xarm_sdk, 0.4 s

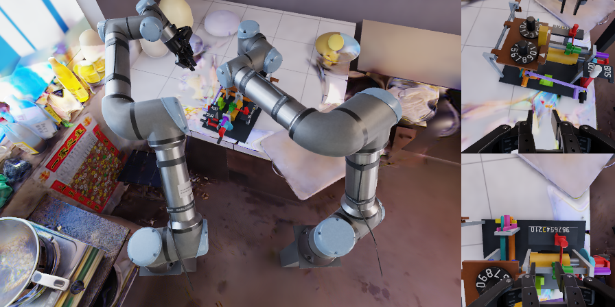R 647 -66 207, 1 0 -100, -90 44 -1, 31. L 789 172 233, -12 -46 -88, -96 27 -1, 30. Camera -122 18 1068, 47 0 -89, -4 -100 -2
right.set_servo_cartesian([646.8, -66.1, 206.7, -179.6, 0.1, -116.4])
right.set_gripper_position(304)
left.set_servo_cartesian([789.2, 171.9, 232.9, -179.5, -28.1, -106.1])
left.set_gripper_position(291)

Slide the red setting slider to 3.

right.set_servo_cartesian([624.0, -66.6, 189.9, -179.7, 0.0, -116.7])
right.set_gripper_position(306)
left.set_servo_cartesian([789.1, 171.7, 232.8, -179.5, -28.2, -106.2])
left.set_gripper_position(286)
